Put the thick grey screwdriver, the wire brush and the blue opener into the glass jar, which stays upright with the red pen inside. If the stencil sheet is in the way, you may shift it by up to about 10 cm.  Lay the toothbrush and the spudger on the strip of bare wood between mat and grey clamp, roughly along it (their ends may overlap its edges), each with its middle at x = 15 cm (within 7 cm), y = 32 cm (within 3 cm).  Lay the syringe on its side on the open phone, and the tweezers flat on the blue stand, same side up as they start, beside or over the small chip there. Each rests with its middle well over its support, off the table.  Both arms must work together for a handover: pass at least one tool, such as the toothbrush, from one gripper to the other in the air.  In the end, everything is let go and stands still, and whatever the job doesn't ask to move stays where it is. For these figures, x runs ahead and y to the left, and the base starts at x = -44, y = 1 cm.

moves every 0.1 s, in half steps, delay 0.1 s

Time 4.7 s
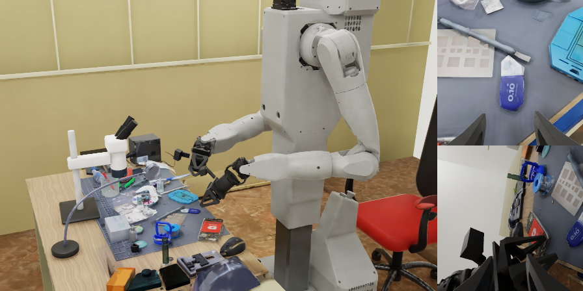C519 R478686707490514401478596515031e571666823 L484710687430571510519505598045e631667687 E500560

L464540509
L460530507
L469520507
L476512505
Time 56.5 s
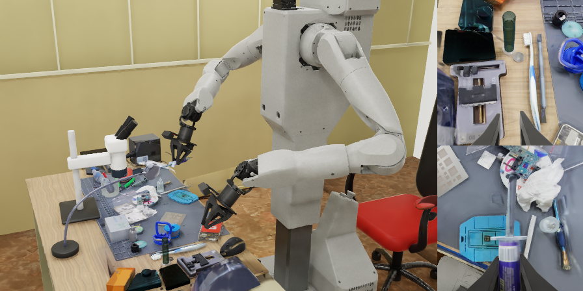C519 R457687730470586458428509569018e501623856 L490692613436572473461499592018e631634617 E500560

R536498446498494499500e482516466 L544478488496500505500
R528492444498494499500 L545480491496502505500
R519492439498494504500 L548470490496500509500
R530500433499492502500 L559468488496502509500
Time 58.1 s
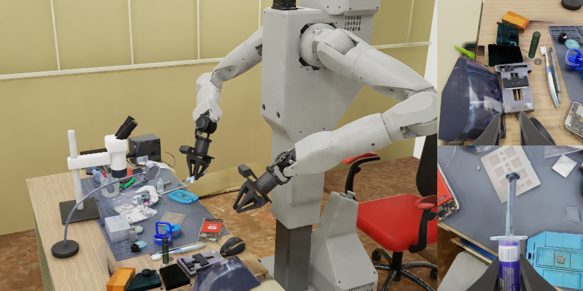C519 R476692701477587456421510560018e493634833 L514674605425558468461500592018e653598604 E500560

R528504438500494500500 L560474486496502509500
R522500446 L557480489497502507500e579502550
R526502444498494499500e483506452 L572472482496502509500e615530589
R525508439498492499500e482504445 L589466474496500514500e648562633
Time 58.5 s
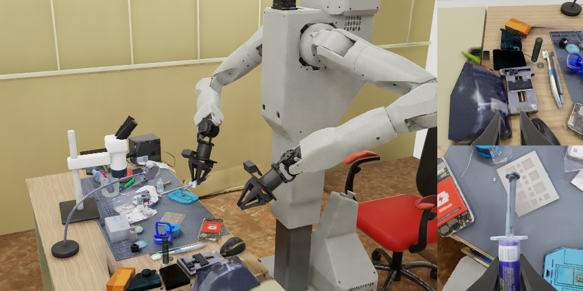C519 R480692691478586455419510558018e492638823 L517670603422554468462501593018e656593605 E500560

R516508431499494502500 L606466464496498514500e663584674
R510498444497496503500 L599472465495496511500e643588670
R520500441497494501500 L590482451493496512500e621588663
R524512438498492499500 L582494439492494514500e598586654
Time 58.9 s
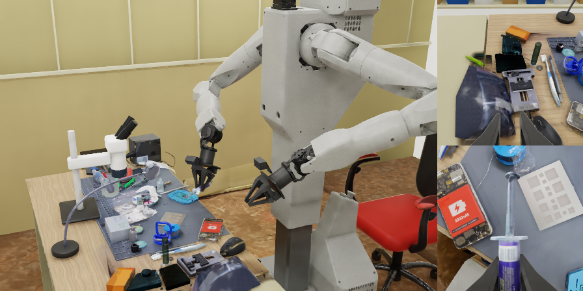C519 R484694681480586454417510555018e490639813 L523667602419550469464499593018e669601617 E500560

R519518428499492502500e490504431 L577510430492494514500e578586645
R516508446e485496448 L564514440494494510500e557582628
R516502442497494501500 L550516454497494507500e538578611
R512510436496494500500 L533510473498496506500e522570592
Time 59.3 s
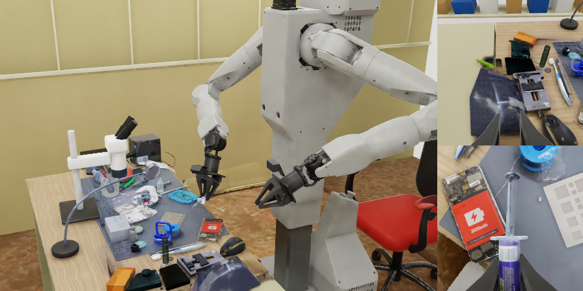C519 R489698670482586453414509551018e489641803 L531667595416544467464500593018e678610632 E500560

R510526430499494502500 L517502485e509562573
R515518450 L505500493
R519518454498494499500
R514528456498494499500 L499498497e493540538
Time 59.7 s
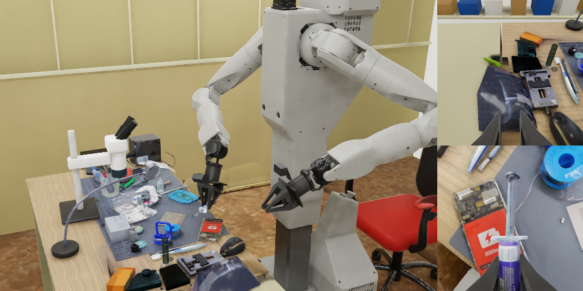C519 R491702660483586452413510548018e490642793 L535668593416542465462500592018e681620645 E500560

R501536461 Le492550551
R504530469499498502500e497496466 L502498496
R505522478e495494476
R501516483 Le490536535
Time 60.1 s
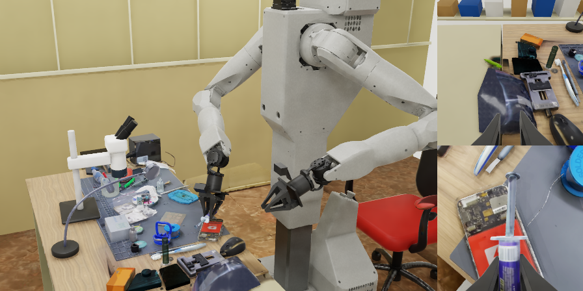C519 R492710655484586452412509546018e491643787 L534667592416542465461500592018e680626651 E500560

R496512488 Le486546548
R497514492
R500514494
R502512494 Le486532533
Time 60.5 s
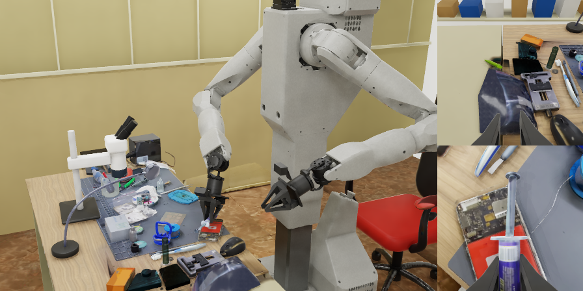C519 R492712653484586452412509546018e491643785 L534667592416541465461500592018e679630655 E500560

R502510494 Le485540541
R502512496
R502510496
R501504498500498500514
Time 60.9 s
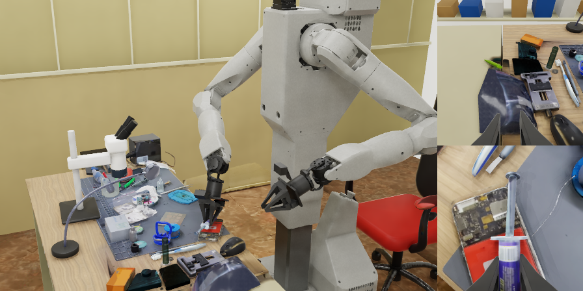C519 R491714652483586451412509546018e491643784 L534667592416541465461500592018e677634659 E500560

R503500497498498499511 Le490520520
R502498496498498499507 Le492518520
hold
hold
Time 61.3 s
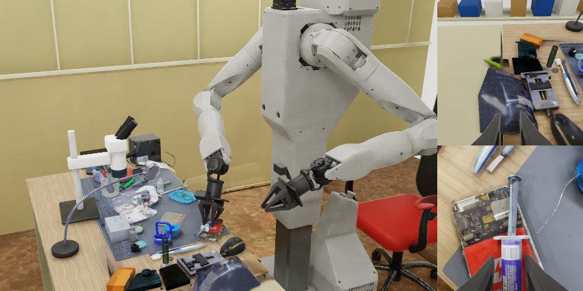C519 R492715652484586451411509545029e491643784 L534667592416542465462501592018e677635661 E500560

hold
hold
hold
hold
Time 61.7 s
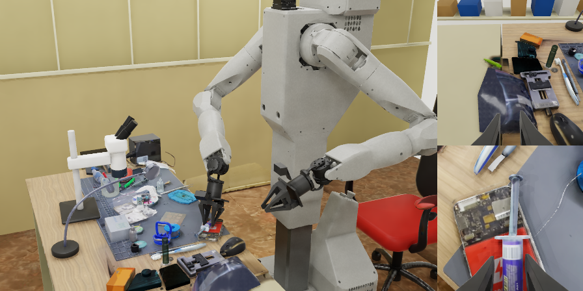C519 R492715652484586451411510545029e491643784 L534667592416542465462500592018e677635661 E500560

hold
R501470535502504501500
R502438568501508503500
R496444583499510502500
R480478589501512503500
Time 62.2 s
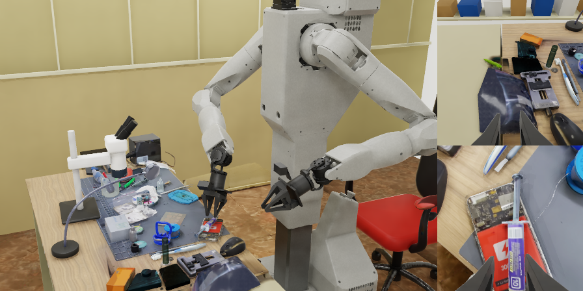C519 R494706657482585450412509547029e490642790 L534667592416542465462500592018e677635661 E500560

R478496588503514503500
R490498559502510501500e516510555
R491498553502508501500e520510552
R487500562501510503500
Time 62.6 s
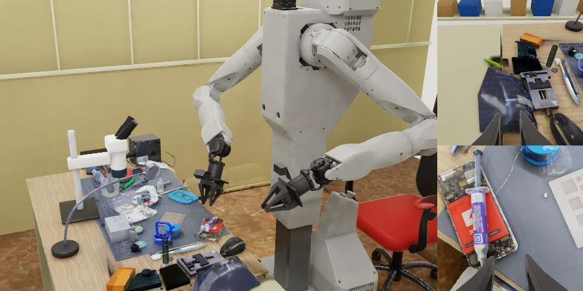C519 R489704672476585453416507554029e490642805 L534667592416542465462500592018e677635661 E500560

R490500576499510502500
R482506564501510503500
R477508564502510505500e518502555
R479500565500512504500e525502560
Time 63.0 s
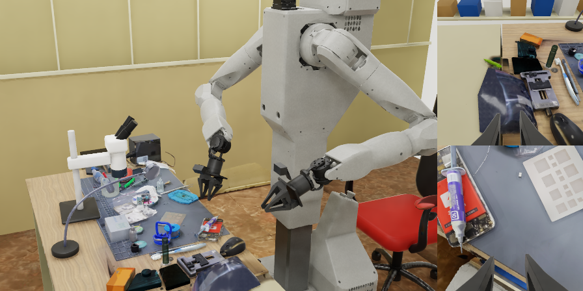C519 R487704684472585454419505559029e493641816 L534667592416542465462500592018e676635661 E500560

R491500574499512502500
R496510561502508501500
R484508563503510503500
R480502568502512505500
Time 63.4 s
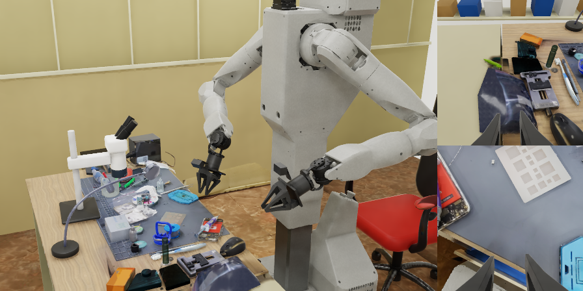C519 R485704695468584456423504564029e497641826 L534667592416542465462500592018e676635661 E500560

R485498576500512504500e532492568
R489500558501508503500e530500552
R494512565502508501500
R497512570502510501500
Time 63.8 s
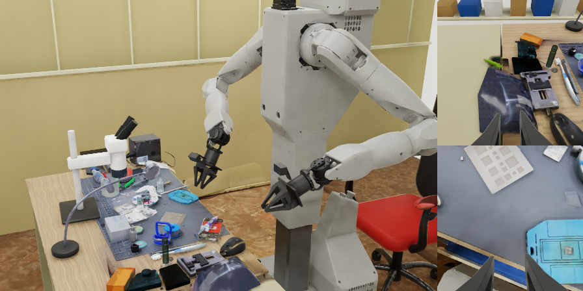C519 R481702707462582458427502569029e501639836 L534667592416542465462500592018e676635661 E500560

R488498575498512504500
R487500557500508504500e526488548
R487504562501508503495e531488550
R493506569499510502495
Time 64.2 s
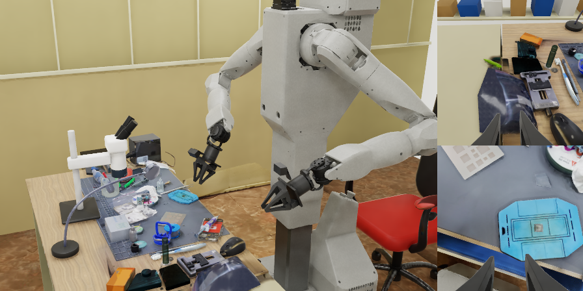C519 R478702718457581460432500573028e504635846 L534667592416542465462500592018e676635661 E500560

R498504577499510502500
R491504563503508503500
R489504563501508503500e527480544
R489498563498510504500e532478548
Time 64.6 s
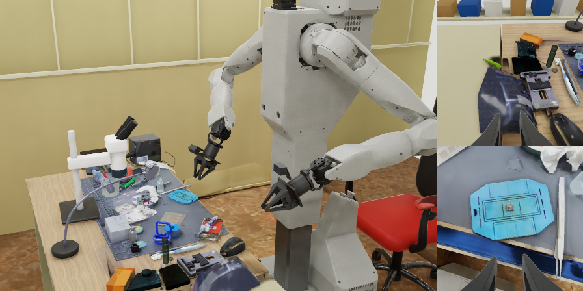C519 R477703730453580462436499577024e508630856 L534667592416542465462500592018e676635661 E500560

R500502567499510502500
R506512568503508499500
R490514544501508503500
R486520524499506502500
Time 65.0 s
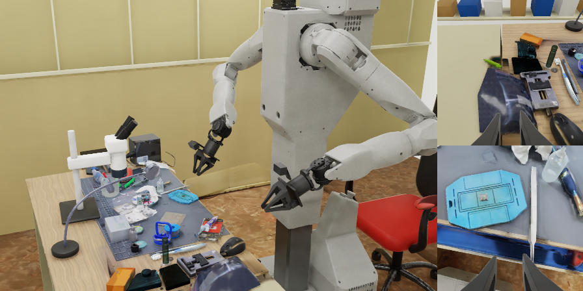C519 R477703741450579464441499581024e513627863 L534667592416542465462500592018e676635661 E500560

R484520513
R487518510499504502500e517512501
R487512510e519512501
R499518508
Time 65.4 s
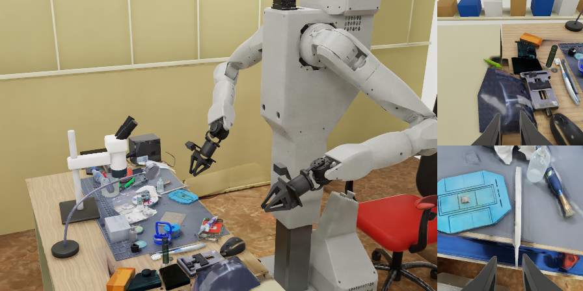C519 R472705744446577465444498582024e514626864 L534667592416542465462500593018e676635661 E500560

R504520506499502497500
R494514508
R493512506
R496508505
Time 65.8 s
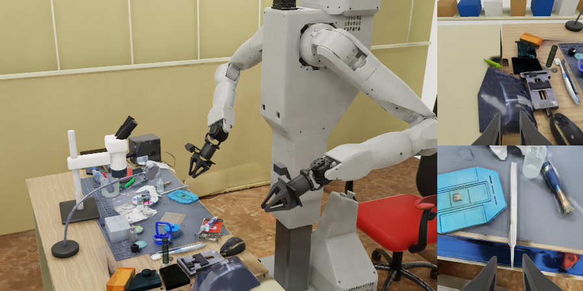C519 R472708745447577465444499583024e516627865 L534667592416542465462500593018e676635661 E500560

R498504504e509506499
Re509506499
hold
R504502500
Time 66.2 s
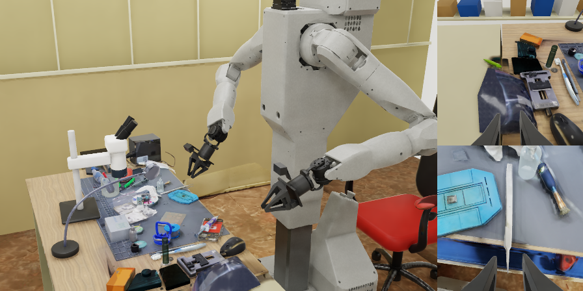C519 R470708746446577465445499583024e517627865 L534667592416542465462500593018e676635661 E500560

hold
hold
hold
R487520490500502500500
R475540483502504501500
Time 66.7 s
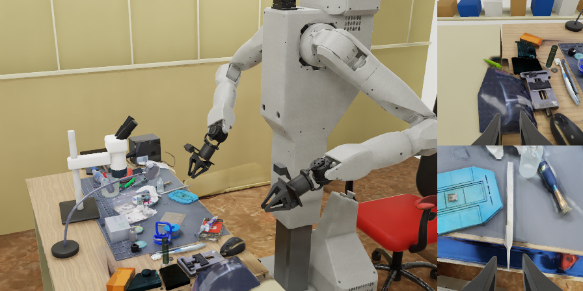C519 R471709746446577465445499583024e517628864 L534667592416542465462500593018e676635661 E500560

R468548478
R470540474
R475526483e507528477
R481516488e511522485
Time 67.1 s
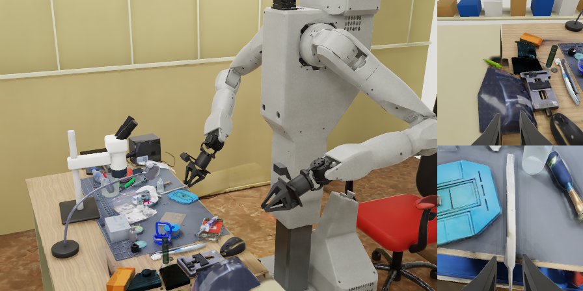C519 R466717742446577467446499584024e517634859 L534667592416542465462500593018e676635661 E500560

R491510496
R505512498
R502506501500500500495
R499504502500500500495
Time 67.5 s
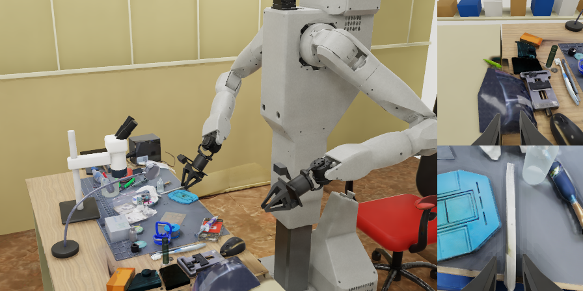C519 R464718741445577466446498584023e518636857 L534667592416542465462500593018e676635661 E500560

R499504502500502500492
R498504506500502500492
R500504506500500500493
R497504507502500501495
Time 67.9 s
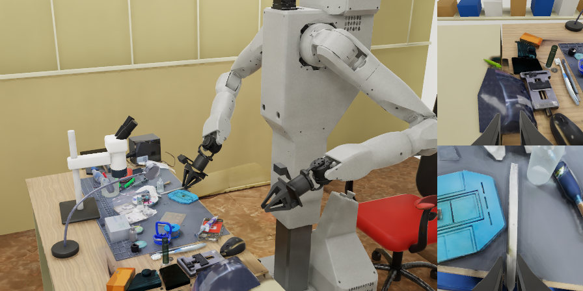C519 R464718740446576465446500584012e518636856 L534667592416542465462500593018e676635661 E500560

R498502504502502501495
R499502502500502500495
R498502504500500500495
R498502504500500500506
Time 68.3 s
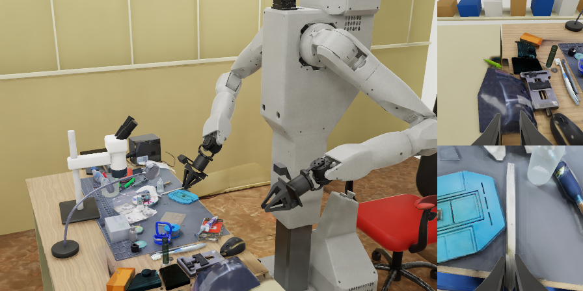C519 R464718740445576465446500584009e518636857 L534667592416542465462500593018e676635661 E500560

R508484508
R519464512
R524450514
R525444508e514482528
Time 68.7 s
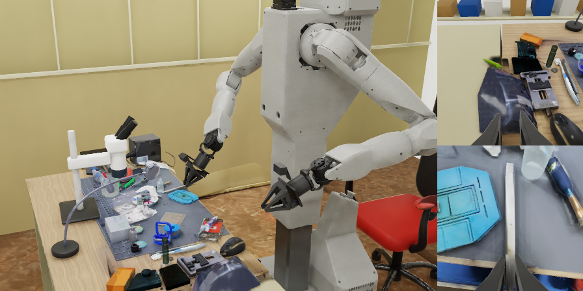C519 R466716742446577467447499584010e518635859 L534667592416542465462500592018e676635661 E500560

R512462503e513494516
R510486498
R510500496
R505496493
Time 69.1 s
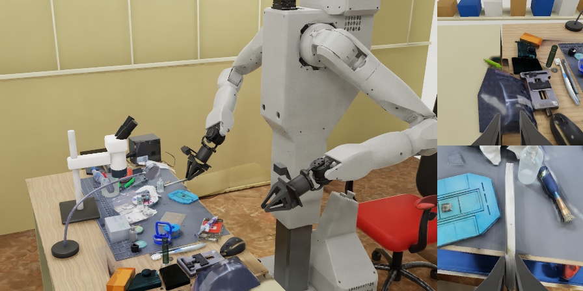C519 R468710744445577467447499585010e520632862 L534667592416542465462500592018e676635661 E500560

R500492494
R500492494
R500494494
R502496494
R502498496
hold
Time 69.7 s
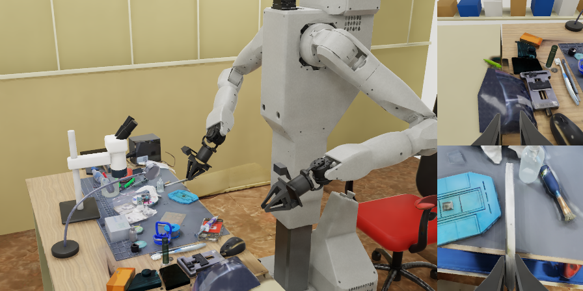C519 R468710744446577466446499584010e520633861 L534667592416542465462500592018e676635661 E500560

hold
R510494472500498500500
R519490443500496500500
R529488421498494499500
R519486439e515542463
R510496446500496500500e521544461
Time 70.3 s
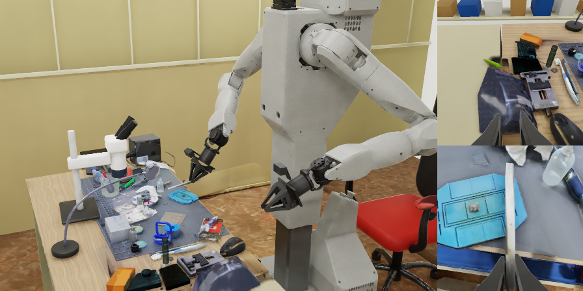C519 R472709734447577465444499583010e520638856 L534667592416542465462500593018e676635661 E500560

R513508447500496500500
R522518446
R519508449499496497500
R507510464e525534467
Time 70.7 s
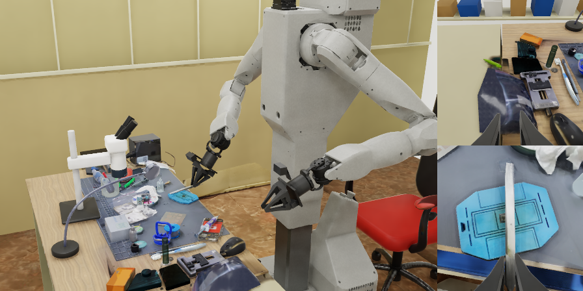C519 R475710725448578464442499581010e523645849 L534667592416542465462500592018e676635661 E500560

R495514476e529530473
R500524485
R521530487
R510520487
